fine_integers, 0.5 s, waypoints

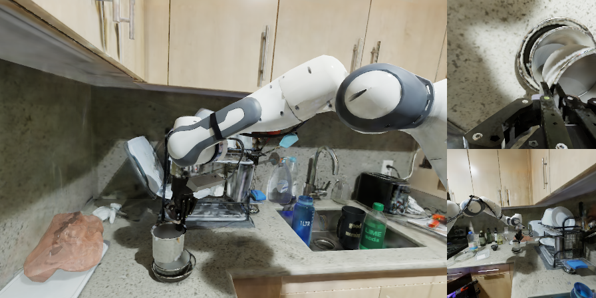R 691 66 127, -2 6 -100, -11 99 6, 9. Camera 186 498 486, 62 -77 -15, -77 -64 7
69122,6592,12652,1760,-31190,-894,856

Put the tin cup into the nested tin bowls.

67876,6088,13698,1734,-31219,-908,0
